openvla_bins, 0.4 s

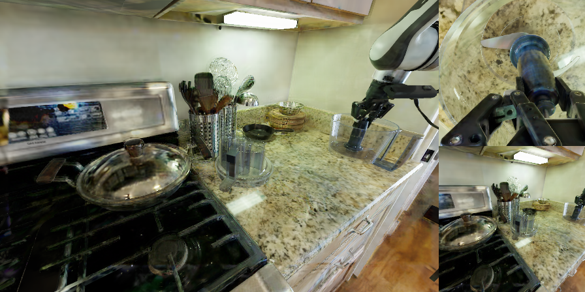R 542 -81 681, -2 80 60, -100 2 -5, 39. Camera 365, 0 -89 -46

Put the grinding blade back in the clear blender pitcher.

127 126 128 129 128 128 192
